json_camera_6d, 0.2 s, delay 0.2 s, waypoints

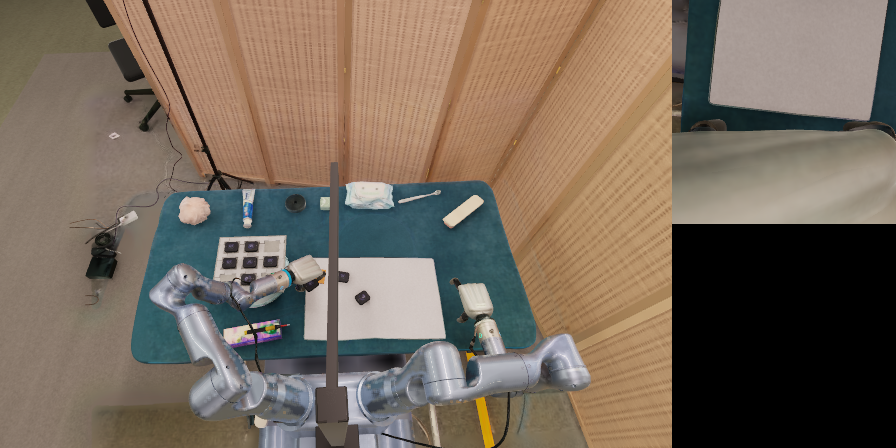R 383 245 1194, -38 29 88, -13 -96 26, 103, tips -24 69 138, -34 157 144, -32 80 87, -47 77 77, -62 78 66. L -86 202 1274, 10 62 78, 83 -48 28, 48, tips 1 87 125, 17 130 143, 24 77 98, 36 78 78, 52 78 69. Camera 1287, -1 -53 -85
{"right": {"position": [0.383, 0.245, 1.194], "rotation": [-0.918, 0.014, -0.397, -0.127, -0.957, 0.262], "gripper": 0.103, "thumb": [-0.024, 0.069, 0.138], "index": [-0.034, 0.157, 0.144], "middle": [-0.032, 0.080, 0.087], "ring": [-0.047, 0.077, 0.077], "little": [-0.062, 0.078, 0.066]}, "left": {"position": [-0.086, 0.202, 1.274], "rotation": [-0.550, -0.620, 0.559, 0.829, -0.483, 0.280], "gripper": 0.048, "thumb": [0.001, 0.087, 0.125], "index": [0.017, 0.130, 0.143], "middle": [0.024, 0.077, 0.098], "ring": [0.036, 0.078, 0.078], "little": [0.052, 0.078, 0.069]}}

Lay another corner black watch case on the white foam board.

{"right": {"position": [0.383, 0.245, 1.194], "rotation": [-0.918, 0.014, -0.397, -0.127, -0.957, 0.262], "gripper": 0.103, "thumb": [-0.024, 0.069, 0.138], "index": [-0.034, 0.157, 0.144], "middle": [-0.032, 0.080, 0.087], "ring": [-0.047, 0.077, 0.077], "little": [-0.062, 0.078, 0.066]}, "left": {"position": [-0.036, 0.217, 1.299], "rotation": [-0.569, -0.612, 0.549, 0.816, -0.500, 0.289], "gripper": 0.030, "thumb": [0.001, 0.087, 0.125], "index": [0.017, 0.130, 0.143], "middle": [0.024, 0.077, 0.098], "ring": [0.036, 0.078, 0.078], "little": [0.052, 0.078, 0.069]}}
